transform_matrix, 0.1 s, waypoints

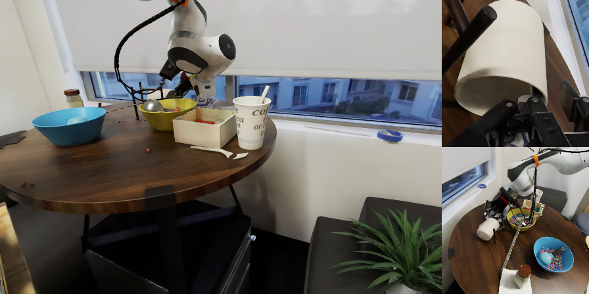R 685 276 64, 9 87 -48, 76 25 60, 23. Camera 161 -481 246, 64 64 -42, 70 -71 -2
matrix: -0.645 0.759 0.087 0.685 0.416 0.254 0.873 0.276 0.641 0.599 -0.479 0.064; gripper: 0.023

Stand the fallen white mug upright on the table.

matrix: -0.657 0.749 0.086 0.686 0.392 0.242 0.888 0.276 0.644 0.617 -0.452 0.068
